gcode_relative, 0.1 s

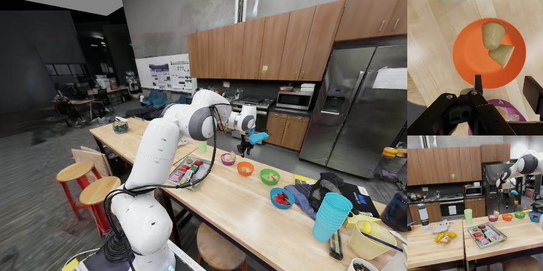R 681 -138 150, 1 -2 -100, -89 46 -2, 49. Camera -127 -335 701, 75 49 -44, 52 -85 -5

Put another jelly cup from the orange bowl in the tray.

G91 G1 X1.9 Y-1.6 Z-1.1 A0.2 B0.1 C0.4 S49.3
